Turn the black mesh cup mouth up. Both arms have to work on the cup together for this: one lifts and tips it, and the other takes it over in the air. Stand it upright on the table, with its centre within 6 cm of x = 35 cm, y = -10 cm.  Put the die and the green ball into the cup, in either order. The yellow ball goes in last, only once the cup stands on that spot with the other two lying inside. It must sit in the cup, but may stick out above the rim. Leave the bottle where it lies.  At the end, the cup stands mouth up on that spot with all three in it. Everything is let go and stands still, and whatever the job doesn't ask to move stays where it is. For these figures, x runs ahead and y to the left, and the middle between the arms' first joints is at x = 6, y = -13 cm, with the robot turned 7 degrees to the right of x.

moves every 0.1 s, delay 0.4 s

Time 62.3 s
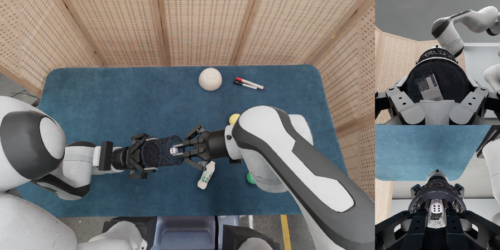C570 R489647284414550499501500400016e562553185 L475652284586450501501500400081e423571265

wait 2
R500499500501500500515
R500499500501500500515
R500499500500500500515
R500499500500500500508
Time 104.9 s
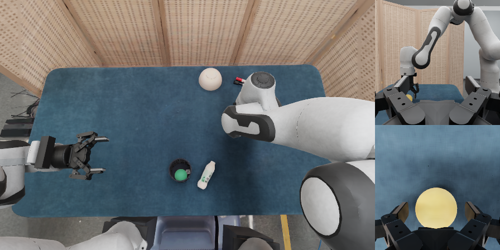C570 R553713333500600501502501400084e563570250 L437650283599483501501500400085e415561244

R500501500499500501460
R500501500499500501460
R500501500499500501460
R500501500499500501460
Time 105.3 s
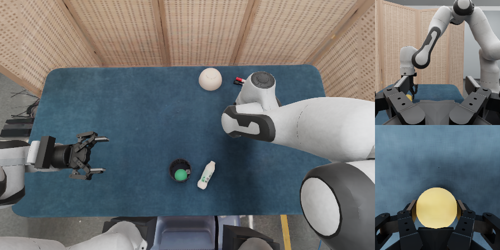C570 R553712333500600501502501400055e563570250 L437650283599483501501500400085e415561244

hold
hold
hold
hold
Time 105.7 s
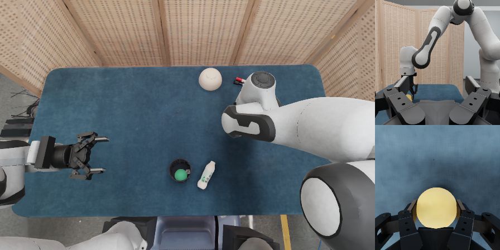C570 R553712333500600501502501400054e564570250 L437650283599483501501500400085e415561244

R499502501
R499502501
R499502501
R499502501
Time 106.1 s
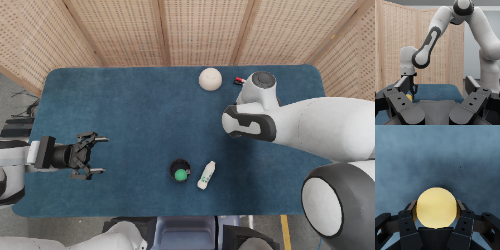C570 R553712333500600501501501400054e564570249 L437650283599483501501500400085e415561244

R499491502
R499480502
R494462497
R489445491
R478438479
R469437468
R465446459
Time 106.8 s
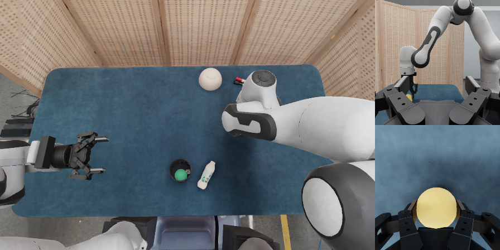C570 R553711333500600499502499400054e564569248 L437650283599483501501500400085e415561244

R466455455
R469465455502502498490
R471471457502503498490
R470478459502503499490
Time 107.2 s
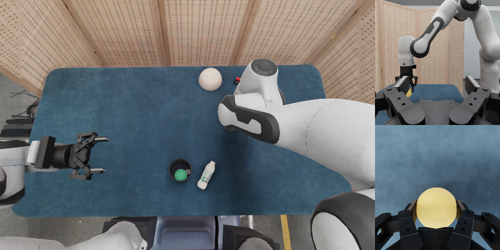C570 R546696331498600499503499400054e561563239 L437650283599483501501500400085e415561244

R469482459502503499490
R469487460502504499490
R468491459502504499490
R468493459502504499490
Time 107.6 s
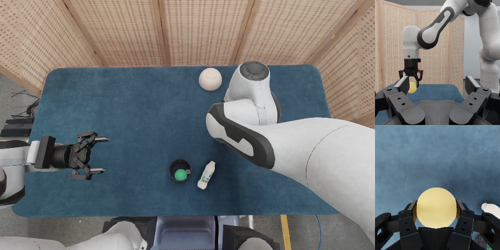C570 R535686320499600499505499400054e557557226 L437650283599483501501500400085e415561244

R468494459502503499490
R469494460502503499490
R469494461502504499490
R469494462503504499490
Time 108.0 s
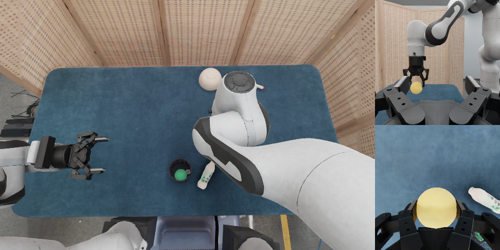C570 R525683310499600499504499400054e554554218 L437650283599483501501500400085e415561244

R469494462503504499490
R470494462503503499490
R470494462503503500490
R472495464503504500490
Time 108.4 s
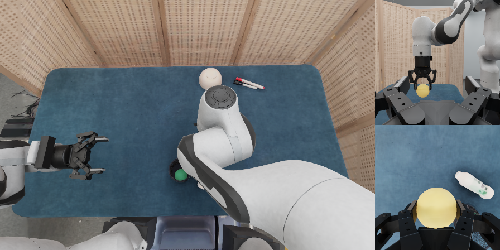C570 R514683300499600498505498400054e551553212 L437650283599483501501500400085e415561244

R474495465503504500490
R478495470503504499490
R482496474503503499490
R487498479503504500490
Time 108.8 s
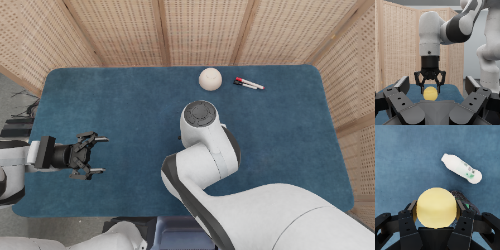C570 R503683290500600498505498400054e549553206 L437650283599483501501500400085e415561244

R490501482503504500490
R494505485503504500490
R495509488503504500490
R497513491503503500490
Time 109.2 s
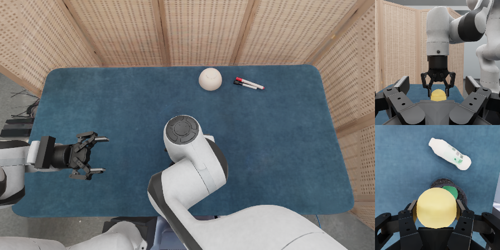C570 R494682282500600498505498400054e548553203 L437650283599483501501500400085e415561244

R498516494503503501490
R499515497503503501490
R499516499503503501490
R499516500503503501490
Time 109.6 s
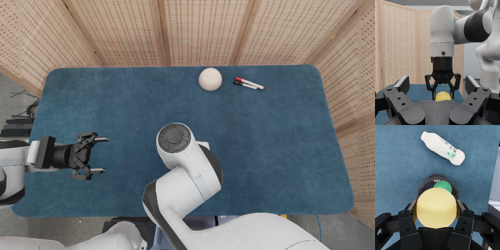C570 R491684278501600498504497400054e548553202 L437650283599483501501500400085e415561244

R499516501503503500490
R500514501503502500490
R501514502503502499490
R501514503504502499490
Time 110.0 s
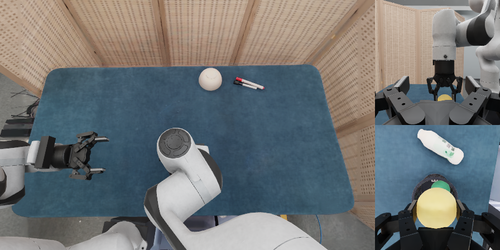C570 R491687276500600498504498400054e547553203 L437650283599483501501500400085e415561244

R502513503504502499490
R502511503504502500490
R502509503503501500490
R503506503503501500490
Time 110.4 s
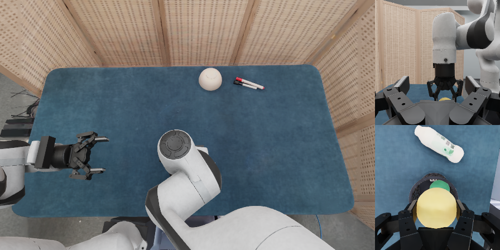C570 R490690276500600497503497400054e547553206 L437650283599483501501500400085e415561244

R503505503503501499490
R503504504504501499490
R503504504504501499490
R503504503503502500490
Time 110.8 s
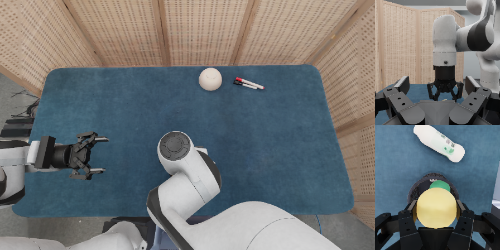C570 R490691276499600497503497400054e547553208 L437650283599483501501500400085e415561244

R502504501
R502503500
hold
hold
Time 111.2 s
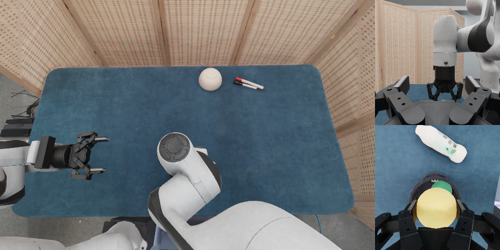C570 R490692276500600499503499400054e547553208 L437650283599483501501500400085e415561244

hold
hold
hold
hold
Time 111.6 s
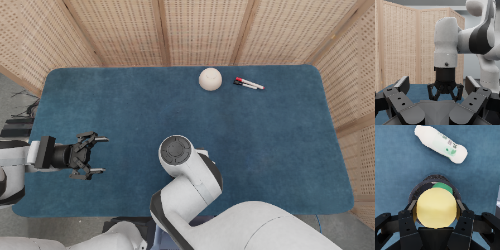C570 R491693276500600500501500400054e546554208 L437650283599483501501500400085e415561244

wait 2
R500499501500500500531
R500499501500499500531
R499499501500499500531
R499499500500499500523
R499490500500499500510
R499480500
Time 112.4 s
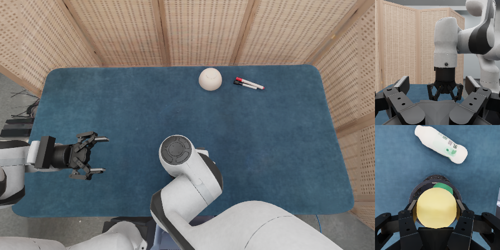C570 R491693277500600501501501400058e547554208 L437650283599483501501500400085e415561244

R499466500
R500454498
R500448495
R499447493
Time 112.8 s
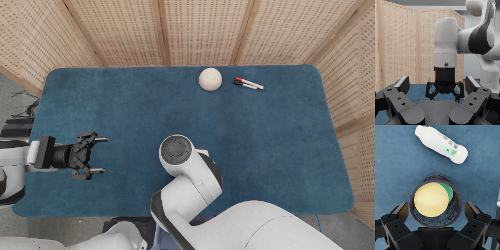C570 R491693277500600501501501400085e547553208 L437650283599483501501500400085e415561244

R499453490
R499461489
R499471488
R498478488497499502500
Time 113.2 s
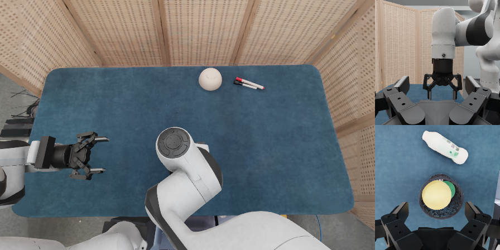C570 R491683279501600501501501400085e548553202 L437650283599483501501500400085e415561244

R497485488497499502500
R496489489497499502500
R496492489497499503500
R496493488497499503500
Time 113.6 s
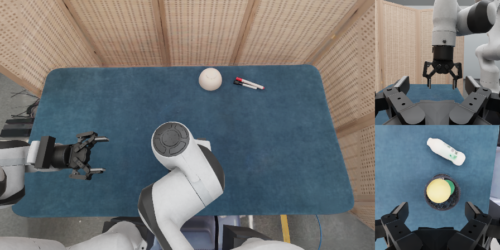C570 R492673280502600503501503400085e549553193 L437650283599483501501500400085e415561244

R496493488497499503500
R496493488497499502500
R497493490497499502500
R498494493
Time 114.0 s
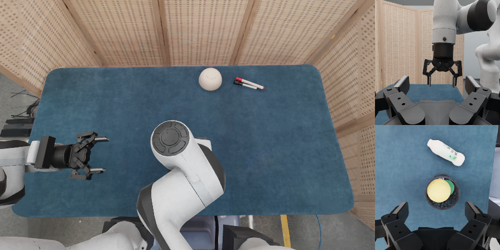C570 R492672280502600503501503400085e550553191 L437650283599483501501500400085e415561244

R499496497
hold
hold
R501503500
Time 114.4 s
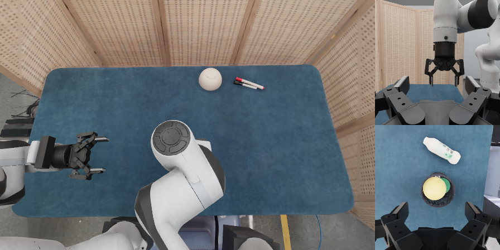C570 R491671277500600501501501400085e550553190 L437650283599483501501500400085e415561244

R500503500
R500503500
R500503500
R500503500
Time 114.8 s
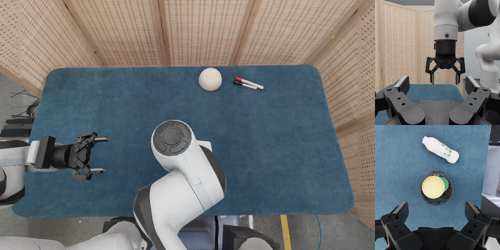C570 R491670276500600500502500400085e551553188 L437650283599483501501500400085e415561244

R500503500
R500503500
R500503501
R499502501
R499502501
R499501502
R499501502
R499500502
R499500502
R499499502
R499499502
R499499502
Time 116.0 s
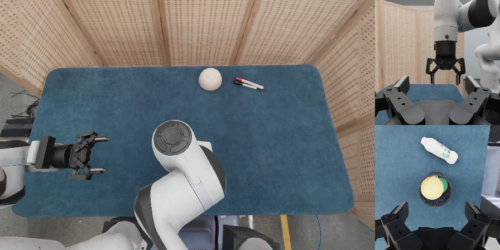C570 R491670276500600500502500400085e551553189 L437650283599483501501500400085e415561244

R499499502
R499499502
hold
hold
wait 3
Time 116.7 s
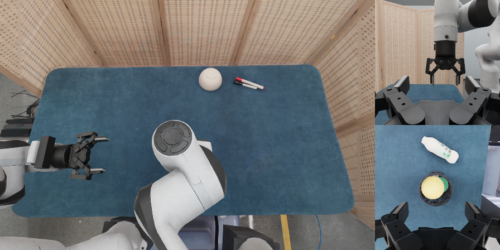C570 R491670276500600500502500400085e551553189 L437650283599483501501500400085e415561244

hold
hold
hold
hold
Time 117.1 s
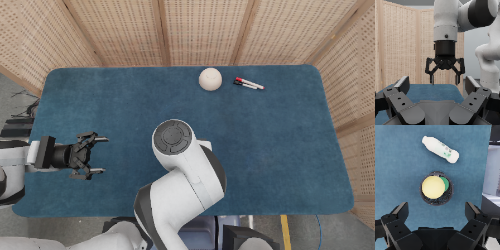C570 R491670277500600500501500400085e550553189 L437650283599483501501500400085e415561244

done
